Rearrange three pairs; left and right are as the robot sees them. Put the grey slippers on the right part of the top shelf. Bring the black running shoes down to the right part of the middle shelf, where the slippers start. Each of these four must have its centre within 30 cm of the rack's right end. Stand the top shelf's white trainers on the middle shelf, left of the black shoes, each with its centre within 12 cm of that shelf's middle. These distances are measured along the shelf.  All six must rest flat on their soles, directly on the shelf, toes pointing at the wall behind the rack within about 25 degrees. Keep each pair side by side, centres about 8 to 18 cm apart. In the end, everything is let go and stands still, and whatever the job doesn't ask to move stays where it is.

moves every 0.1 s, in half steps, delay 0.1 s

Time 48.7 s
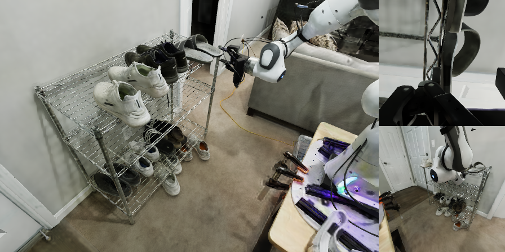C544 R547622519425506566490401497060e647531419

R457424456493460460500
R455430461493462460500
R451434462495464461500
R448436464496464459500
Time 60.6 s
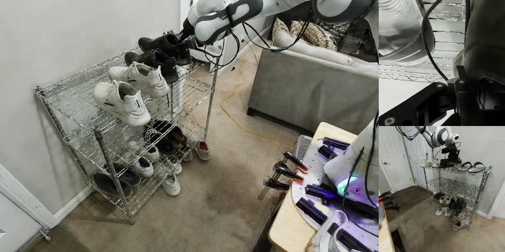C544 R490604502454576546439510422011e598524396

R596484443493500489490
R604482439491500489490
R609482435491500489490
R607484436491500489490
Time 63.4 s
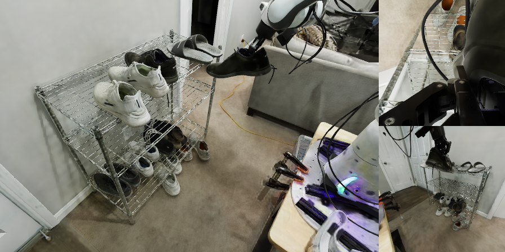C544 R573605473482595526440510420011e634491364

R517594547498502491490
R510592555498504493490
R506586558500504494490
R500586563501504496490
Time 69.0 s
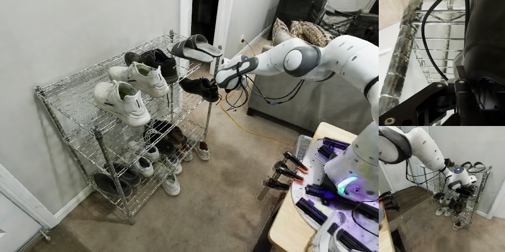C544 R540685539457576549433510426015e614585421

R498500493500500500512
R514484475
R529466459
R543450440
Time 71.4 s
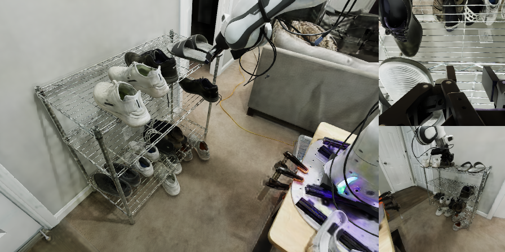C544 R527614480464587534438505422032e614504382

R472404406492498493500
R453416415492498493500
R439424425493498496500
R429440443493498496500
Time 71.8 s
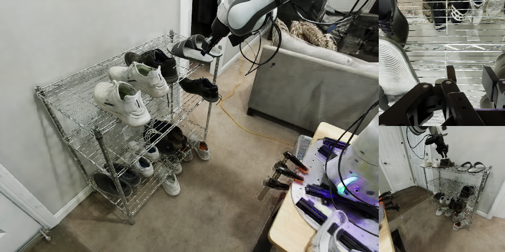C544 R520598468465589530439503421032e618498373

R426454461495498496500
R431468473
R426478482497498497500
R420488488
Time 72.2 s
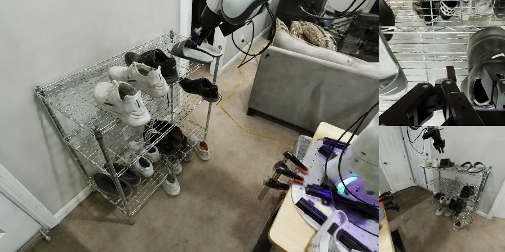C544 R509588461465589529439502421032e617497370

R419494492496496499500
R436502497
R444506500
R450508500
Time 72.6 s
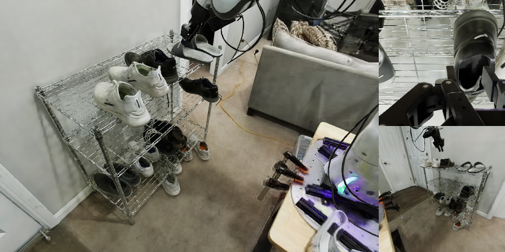C544 R499584459464589528440501420032e613499371

R452508498
R455508497
R461510497
R466510496
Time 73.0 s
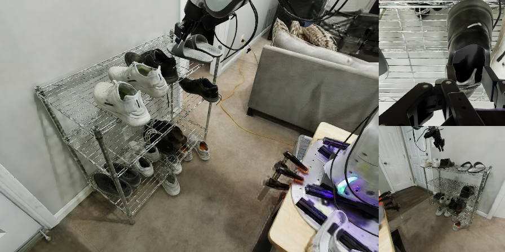C544 R493584459464589528440501420032e610501373

R470510497
R472510496499498498500
R472510496
R476512495
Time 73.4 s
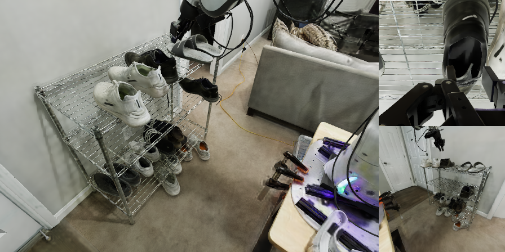C544 R489583459463589528440501420032e608503374

R483514495
R489514497
R493514496
R493512496
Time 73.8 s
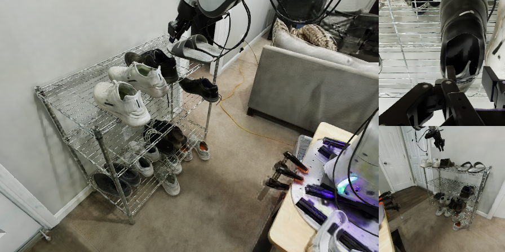C544 R487583459463588529440501420032e607504374

R495512496
R495510496
R495508496
R496504499
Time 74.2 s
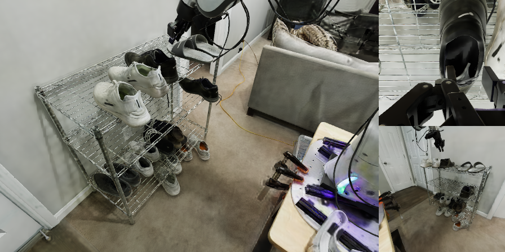C544 R487584459464589528440501420032e606504375

hold
hold
hold
hold
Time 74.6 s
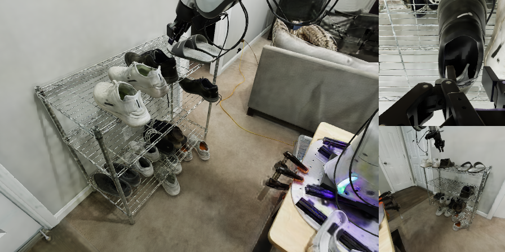C544 R486585459464589527440501420032e605505375

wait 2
R495524515506498508510
R488548532511496518510
R487556538513496519508
R489574545515496521500
R486576548516498524500
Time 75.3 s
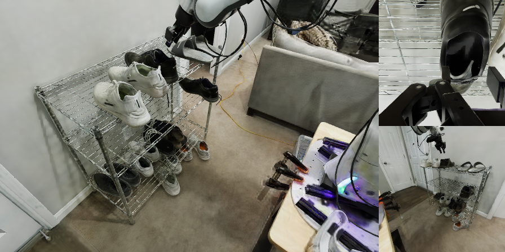C544 R484589463459586531441501419043e603507377

R484572547516498524500
R477572543513498521500
R474566538510498516500
R473556536507498512500
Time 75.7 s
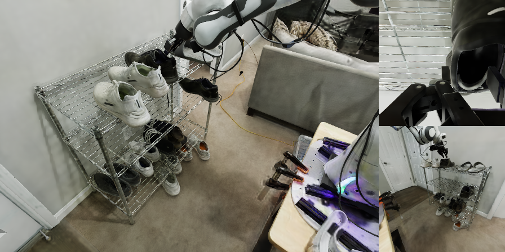C544 R481601469451579537441501419043e599513382

R475532528505498510500
R475522528504498507500
R475516526504498507500
R475514526502500507500
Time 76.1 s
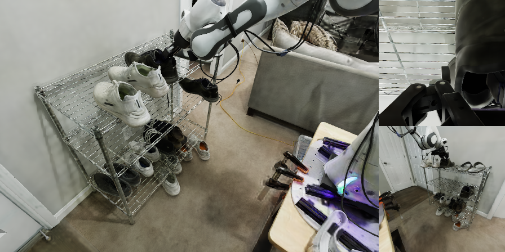C544 R478609472450578538442502419043e595518385

R476516524502500507500
R479516521502500507500
R482514520503500505500
R482512518503500505500
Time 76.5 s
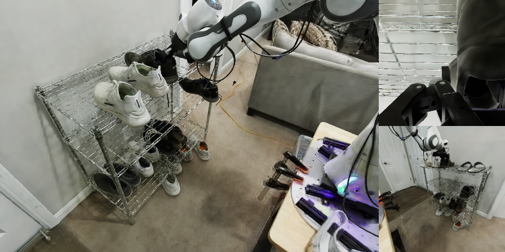C544 R476611474449577538442502419043e593522387

R482510518503500505500
R485510516
R488506513
R490502512
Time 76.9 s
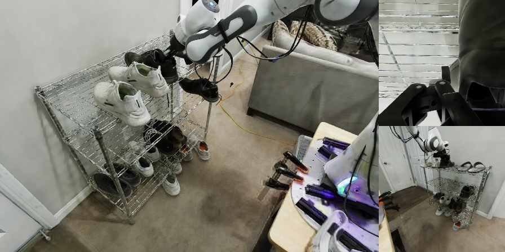C544 R474614475449577538442501419043e592524388

R493498508
R496496507
R496496507
R496496505
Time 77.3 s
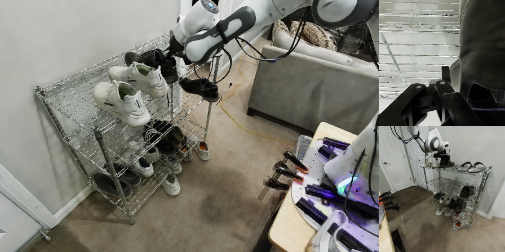C544 R473614476449577538442501419043e591525389

R496498505
R499500504
hold
hold
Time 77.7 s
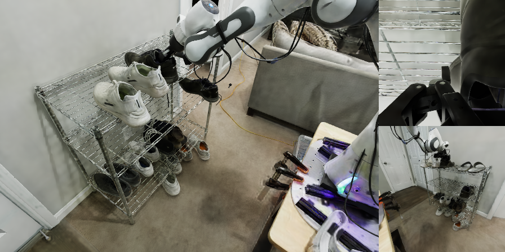C544 R473614477448576539442501419043e591525389

hold
hold
hold
R500498500500500500460
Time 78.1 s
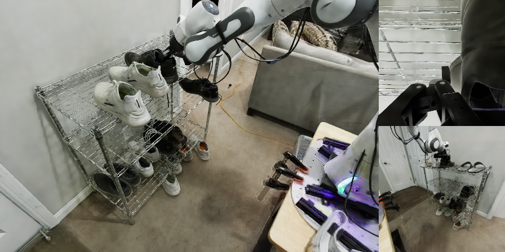C544 R473614477447576539442501419043e591526389

R500500500500500500460
R500500500500500500461
R499500502500500500471
R499502502500500500481
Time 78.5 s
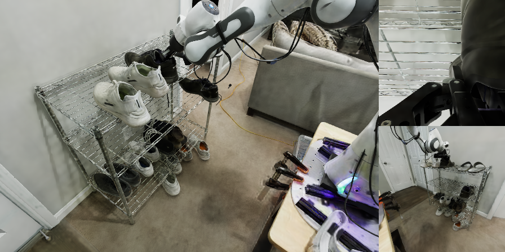C544 R473614477447576539442501419015e591526389

R498502501500500500490
R500488500500500500490
R501472498500500500490
R503448497
R506424495
R506428495
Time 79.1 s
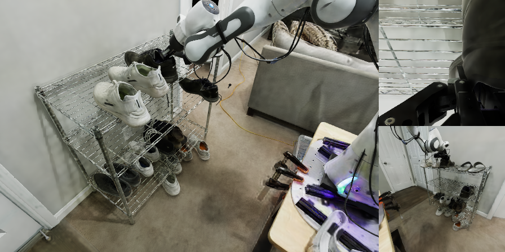C544 R473612477447575539442501419010e591525389

R508442494
R509462492
R509478492
R509484492
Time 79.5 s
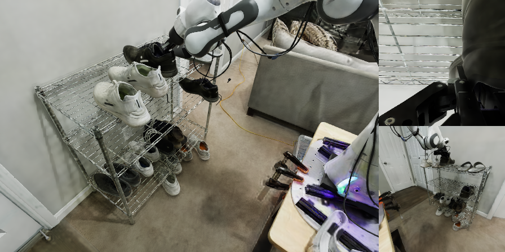C544 R472606477447575539442501419010e593523388

R508486494
R508486494
R508492494
R507496496
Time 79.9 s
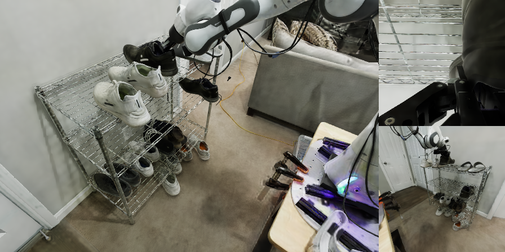C544 R473604477447576539442501419010e593522387

R506502495
R503504497
hold
hold
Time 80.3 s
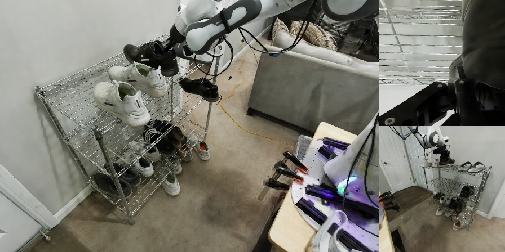C544 R474604476448576539442501419010e594521387

hold
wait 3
R524492489498500499490
R551486476497500497490
R556486475
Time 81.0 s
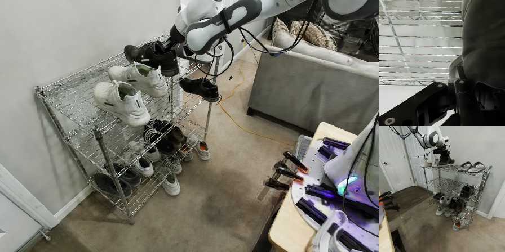C544 R475604476448576538442501419010e595520386

R572480467497498495490
R583478460495498494490
R586480457495498494490
R592478452495498494490
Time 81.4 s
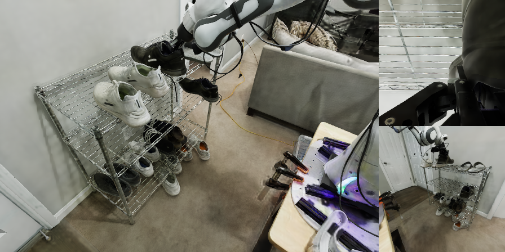C544 R484602472450578537441501419010e600513383

R595478449496498493490
R592480450496498493490
R594478451496498493490
R597478450494498492490
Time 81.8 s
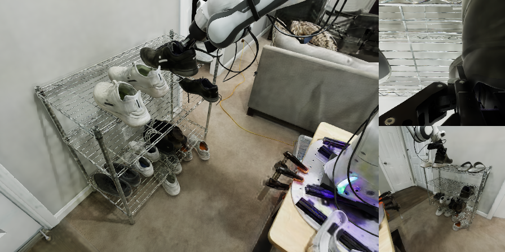C544 R496599466453581535441501419010e608504378

R592478452494498492490
R594478453494498492490
R594476451494498492490
R591476454496498493490
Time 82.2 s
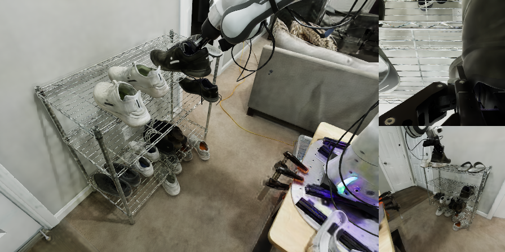C544 R509596460455583533441500419010e617498371

R591476454497498491490
R594474453497498491490
R589476456494498492490
R592478459494498492490
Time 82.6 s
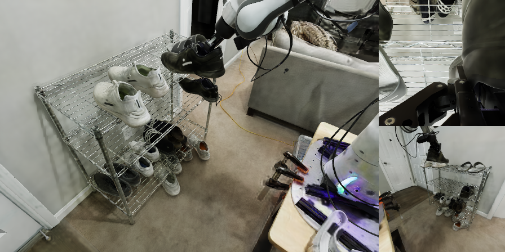C544 R521594454459586531441500419010e625493363

R593480461494498492490
R592484465497498491490
R594496472495498490490
R596506479493498489490
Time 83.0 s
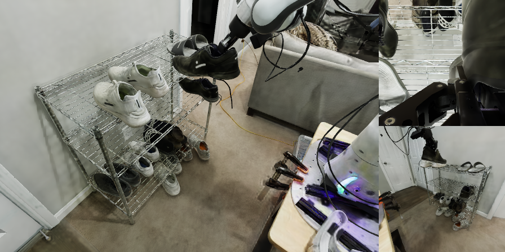C544 R534593448462588527442500419010e633490355

R590512485493498489490
R580528503493498488490
R568544516493498488490
R555552525493498488490
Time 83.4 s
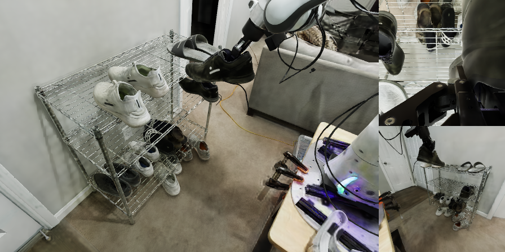C544 R548596445467592524442500419010e638489351

R538564539493498489490
R522574551493498489490
R510576557493498489490
R494580567494498492490
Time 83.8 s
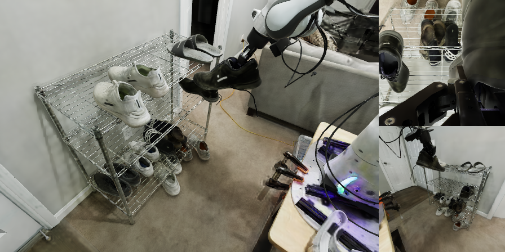C544 R556606447473594519442500419010e637490354

R483580578496498493490
R477576583498498493490
R472578588
R471582589499498496490
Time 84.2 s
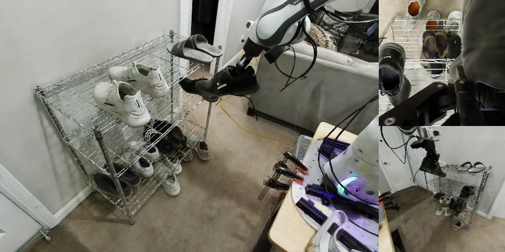C544 R557617452477596516442499418010e630492364

R472580588
R469582589
R467582590
R465580588
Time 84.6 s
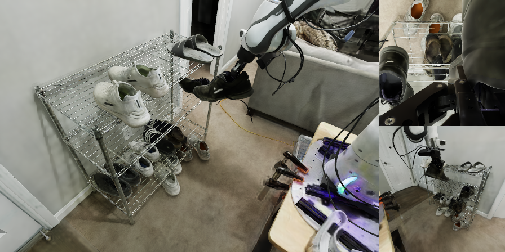C544 R555628460479597515442500418010e622497375

R463582587
R461584588503498505490
R460580586505498506490
R455582587506498508490
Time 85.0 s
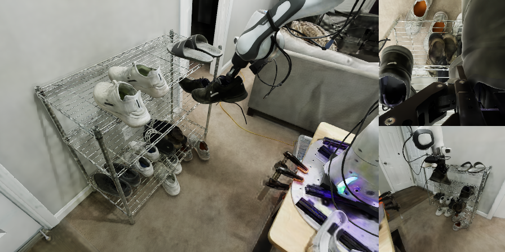C544 R553639469479597515442500418010e616504385

R453582586507498511490
R452580584507498512490
R449580585508500515490
R449582587511500518490
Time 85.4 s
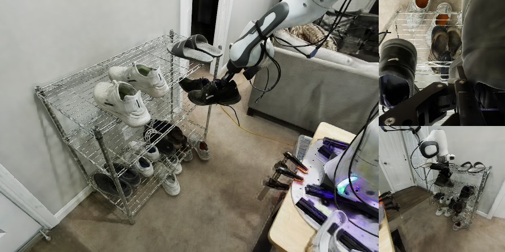C544 R549649477475595517443500418010e612513395

R447578584511500518490
R445578586513500521490
R442578587516500524490
R442574587515500525490
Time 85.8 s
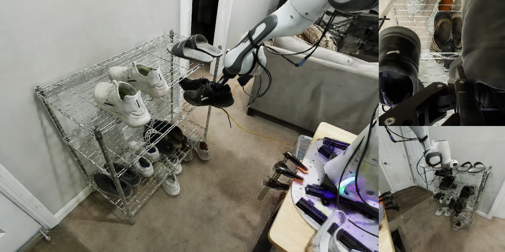C544 R544659486468592522443500418010e612524405

R441574587517500526490
R439574590519500529490
R438570588519500529490
R436570587519502527490
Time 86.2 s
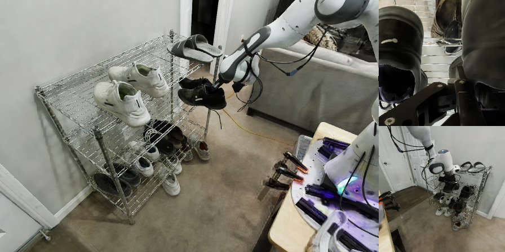C544 R537668494458586529444500417010e614538415

R439568586518502524490
R442562581516502522490
R453548565512502516490
R459540559509502513490
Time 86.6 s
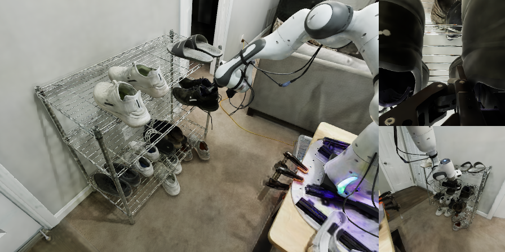C544 R530676502451580533444500417010e617553422

R464532552508502509490
R465528548506502508490
R467526540507500506490
R472524531505500504490
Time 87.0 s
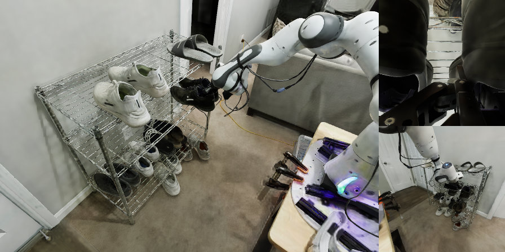C544 R527680507448578536443500418010e616562423

R474526525
R476526524
R478528525
R480530525
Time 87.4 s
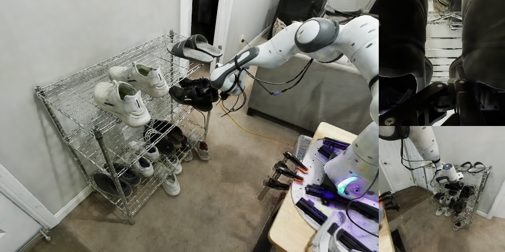C544 R524681508447577536443500418010e614565423

R484530526
R487526523
R490522520
R493520517
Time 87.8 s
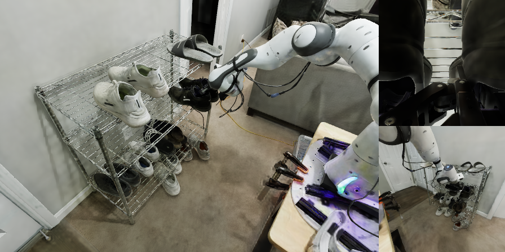C544 R522683510447577536443500418010e613568422

R495518515
R495518515
R495514515
R496508513
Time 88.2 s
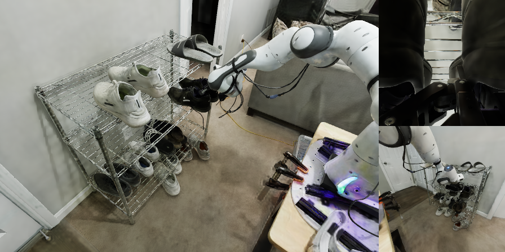C544 R522684510447577536443500418010e612570422

R497502510
R498500506
hold
hold
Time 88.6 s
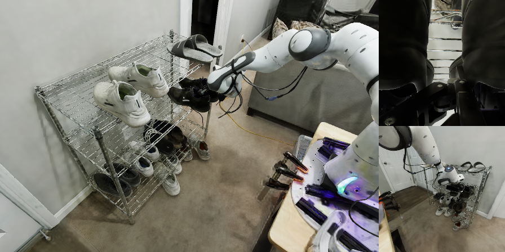C544 R521685512447576537444501417010e612572422

hold
hold
hold
R501500496500500500522
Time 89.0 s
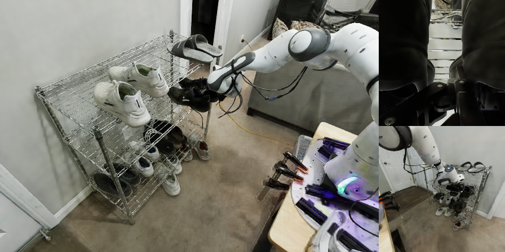C544 R521685512447576537443501418010e612572422

R501500496500500500522
R499500496500500500522
R500500494500500500512
R518482480
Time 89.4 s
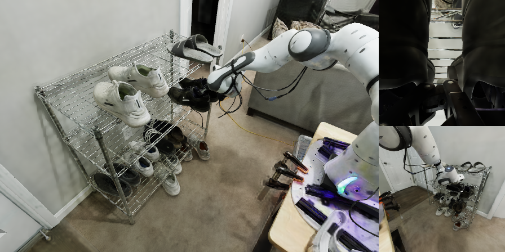C544 R521685512447576537443501418031e612572422

R537464467
R556446454
R568434439
R576424429494496498500
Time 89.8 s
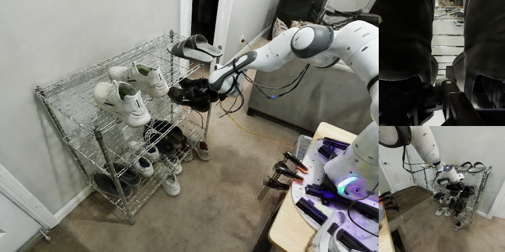C544 R523682511447575540441501419032e614568423

R581418420495494496500
R565410403492492491500
R551404386491490487500
R527396370488490484500
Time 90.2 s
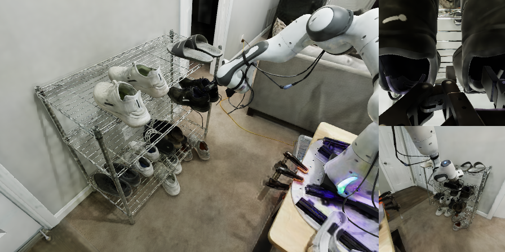C544 R531672506447575539441500419032e621555423

R509392359485494481500
R514420385487496481500
R511418386487496479500
R510414384487496479500
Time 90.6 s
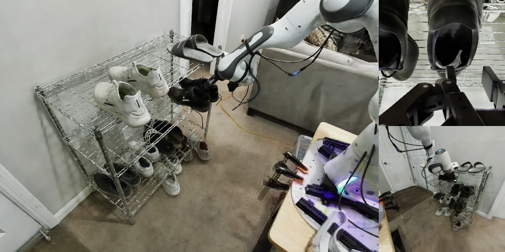C544 R527658493449579533444499417032e618536416

R503406378487496479500
R497394372487498479500
R491388370489498480500
R491386372489498482500
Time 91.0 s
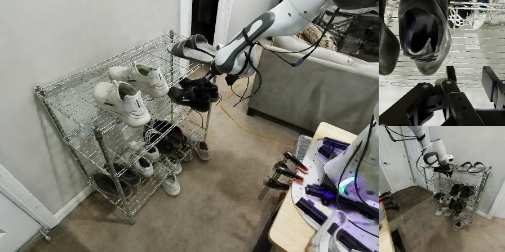C544 R521645479454584529446499416032e611521402

R489388376490498484500
R490394380489500486500
R488398386491500487500
R487404392491498487500
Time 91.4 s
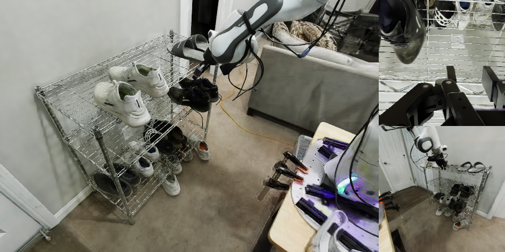C544 R512626464459587525447499415032e607509384

R484408395493498489500
R481410398493498489500
R476414405495496490500
R471418410495496490500
